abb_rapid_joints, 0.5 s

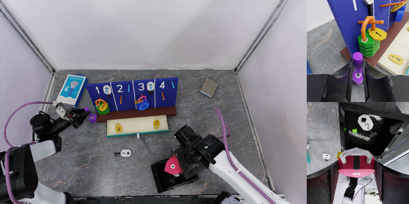R joints 36 75 61 -72 -2 102, 161 -134 136, 3 8 -100, -91 -42 -6, 66. L joints 18 103 37 54 63 11, 411 280 114, 70 -71 -8, -71 -71 0, 16. Camera 56 -23 877, 47 -2 -88, -2 -100 1
T_ROB_R: MoveAbsJ [35.9,75.3,61.4,-72.2,-1.8,101.8], vmax, fine, tool0;
T_ROB_R: g_MoveTo 66.0;
T_ROB_L: MoveAbsJ [18.2,103.3,37.2,54.2,63.4,11.1], vmax, fine, tool0;
T_ROB_L: g_MoveTo 15.5;

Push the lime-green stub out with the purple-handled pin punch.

T_ROB_R: g_MoveTo 24.6;
T_ROB_L: MoveAbsJ [18.4,104.9,36.9,55.9,63.4,11.2], vmax, fine, tool0;
T_ROB_L: g_MoveTo 0.0;
